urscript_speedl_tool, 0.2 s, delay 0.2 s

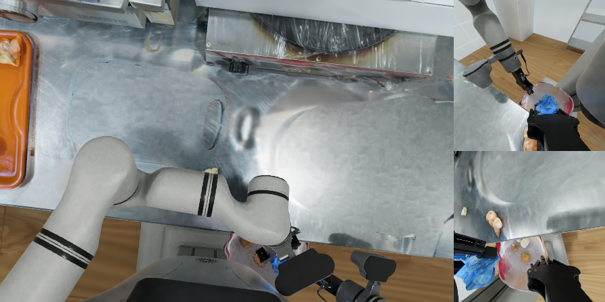R 212 869 -297, -47 87 15, 83 49 -26, 4. L 141 767 -239, 21 86 -47, -91 0 -42, 37. Camera 808, 4 100 -2, 100 -4 0

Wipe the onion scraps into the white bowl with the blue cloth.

speedl(in_tool([0.000, 0.000, 0.000, 0.00, 0.00, 0.00]), a=5) # right
rq_move(255) # right
speedl(in_tool([-0.118, 0.008, -0.096, 0.08, -0.21, -0.16]), a=5) # left
rq_move(255) # left
